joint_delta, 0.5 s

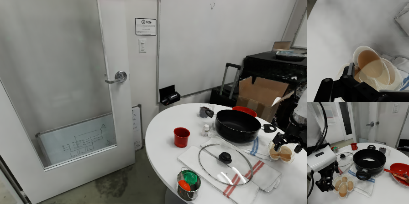R joints -13 46 -6 -142 -22 190 45, 378 -104 80, -1 -1 -100, 66 75 -1, 84. Camera 329 717 612, 72 -52 -46, -58 -81 1

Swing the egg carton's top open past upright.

R496496506499505500512501
